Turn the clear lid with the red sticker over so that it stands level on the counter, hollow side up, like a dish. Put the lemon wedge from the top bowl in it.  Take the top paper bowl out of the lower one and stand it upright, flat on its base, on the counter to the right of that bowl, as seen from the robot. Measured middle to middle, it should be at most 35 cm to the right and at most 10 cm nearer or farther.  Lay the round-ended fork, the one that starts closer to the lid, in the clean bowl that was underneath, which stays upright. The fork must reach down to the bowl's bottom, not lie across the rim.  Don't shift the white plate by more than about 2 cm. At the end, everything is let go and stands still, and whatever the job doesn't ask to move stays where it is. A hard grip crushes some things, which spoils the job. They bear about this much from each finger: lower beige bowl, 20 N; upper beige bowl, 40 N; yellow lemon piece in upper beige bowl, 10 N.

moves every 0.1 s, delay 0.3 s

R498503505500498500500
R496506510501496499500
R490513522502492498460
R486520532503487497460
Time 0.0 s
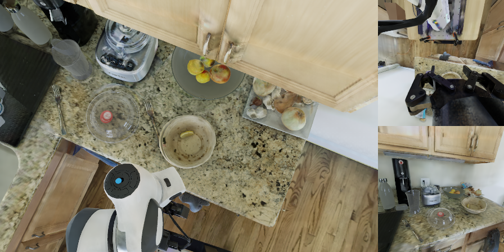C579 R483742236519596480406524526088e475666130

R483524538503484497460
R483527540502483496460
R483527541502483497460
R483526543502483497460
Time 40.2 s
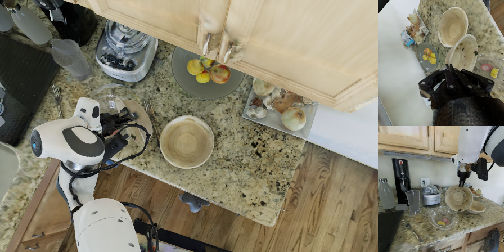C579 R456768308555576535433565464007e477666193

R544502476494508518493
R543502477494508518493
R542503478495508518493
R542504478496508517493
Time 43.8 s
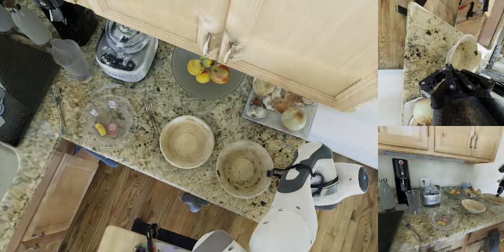C579 R571804264449586508416448513007e523679204

R502514506502503503493
R502512506502503503493
R502511505502503502493
R503510505502503502493
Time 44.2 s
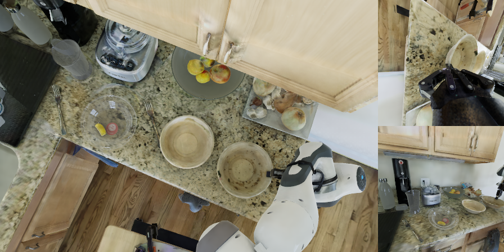C579 R572812264447584507417446514007e526684208

R503511505502503502493
R503509506502504502493
R503508506502504501493
R502506506502504501493
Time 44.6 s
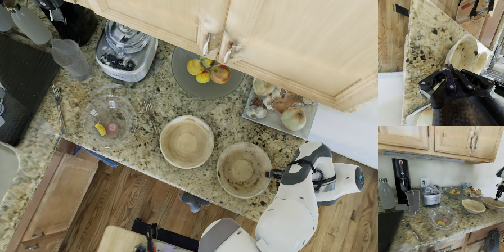C579 R572815264446584507417445513007e527686210

R502504506502504501493
R503503506502504501493
R503503505502504500493
R503502505502504500493
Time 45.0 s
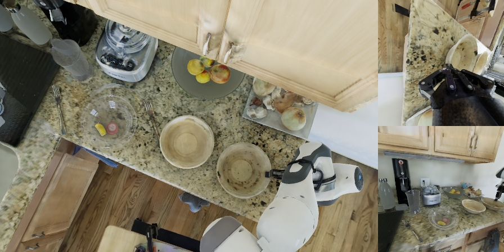C579 R572817264445583507418445513007e528687210

R503502505502504501493
R502502504501503500493
R502502502
R501501502
hold
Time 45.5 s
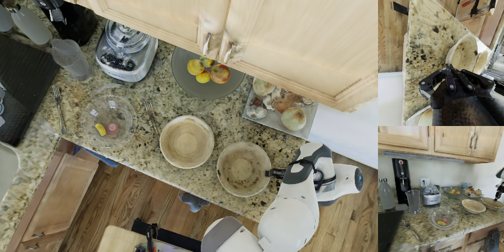C579 R573817265445583508418444513007e529687210

hold
hold
hold
hold
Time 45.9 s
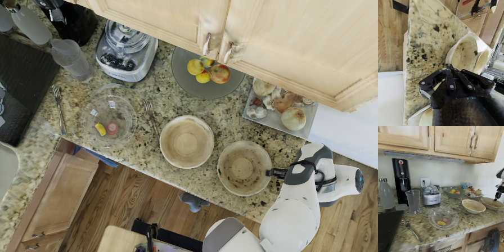C579 R573817265445583510418444514007e530687210

hold
R500500499500500500521
R500500499500500500521
R500500499500500500521
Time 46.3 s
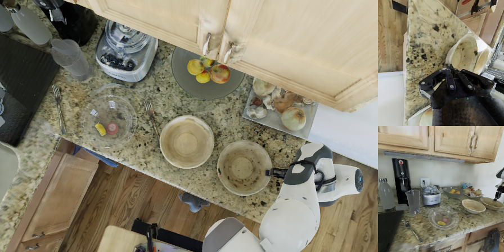C579 R573817265445583510418444515007e530687210

R500500499500500500511
hold
hold
hold
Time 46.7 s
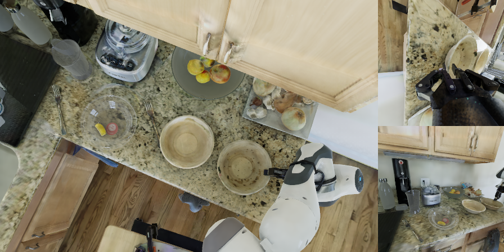C579 R573817265445583510418444515027e530687210

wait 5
R505493498
R510485498
R512471499
R511459500500498499500
R494455504500496498500
R478456507499495497500
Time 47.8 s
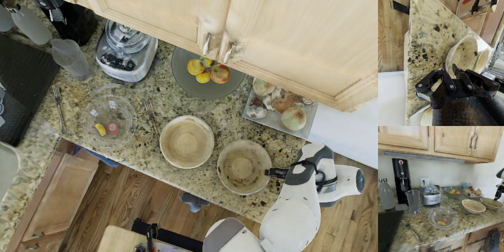C579 R575816265446583510418445515028e529687209

R462464511498494496500
R450472512498494496500
R447479512498494495500
R448486511499494493500
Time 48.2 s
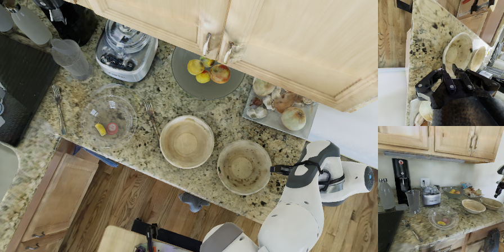C579 R576806268448585511416447513028e527683207

R449489510499495493500
R450491509499495493500
R451493509500495493500
R452495510500495492500
